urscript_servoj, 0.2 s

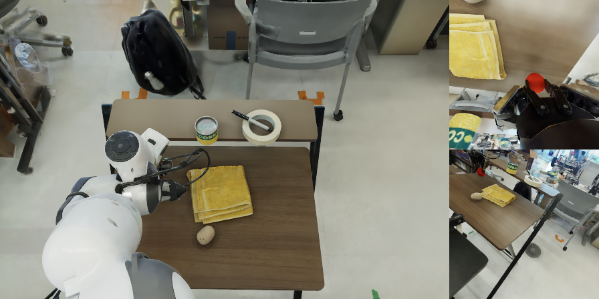R joints 33 53 -15 -92 16 160 -3, 709 243 84, 27 3 -96, -25 97 -4, 43. Camera 245 2 1034, 51 3 -86, 5 -100 -1
servoj([0.5710, 0.9326, -0.2531, -1.5994, 0.2793, 2.7848, -0.0600])
rq_move(135)

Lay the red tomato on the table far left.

servoj([0.6458, 1.0563, -0.3250, -1.3860, 0.2835, 2.6566, 0.1588])
rq_move(246)
